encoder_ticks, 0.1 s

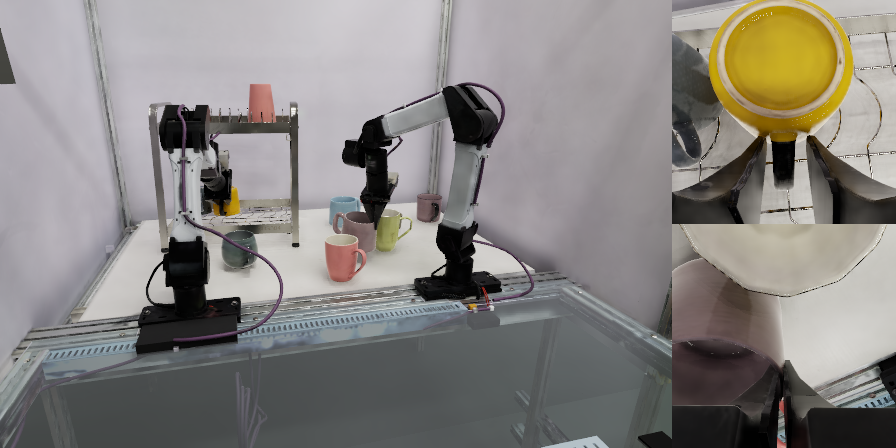R joints 36 85 65 -67 12 69, 203 -161 111, 17 -13 -98, -56 -83 2, 3. L joints -4 115 76 11 7 3, 556 249 111, 86 -18 -47, -20 -98 0, 28. Camera -824 188 469, 92 -22 -31, -23 -97 0
2458,3017,2785,1285,2181,2837,3,2000,3362,2913,2170,2127,2084,28

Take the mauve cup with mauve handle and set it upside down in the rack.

2472,2929,2794,1328,2184,2812,0,2006,3276,2762,2204,2129,2082,29
